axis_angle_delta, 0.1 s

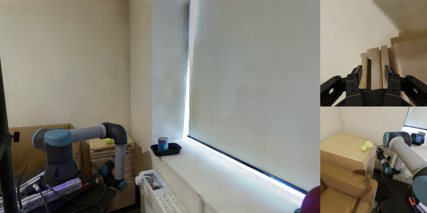R 632 100 -66, 99 3 16, 15 20 -97, 43. Camera -458 -813 531, 88 45 -13, 46 -89 1

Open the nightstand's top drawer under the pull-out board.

position: 0.2 0.0 -0.6; rotation: 0.64 -0.76 0.14 0.1; gripper: 4.3
